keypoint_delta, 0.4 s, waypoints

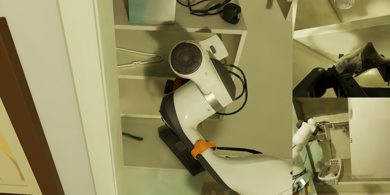R 172 609 793, 24 61 75, -94 -4 33, 51. Camera 1658, 1 69 72, 100 -1 0

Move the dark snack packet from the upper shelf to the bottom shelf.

R481507404482500515467504495
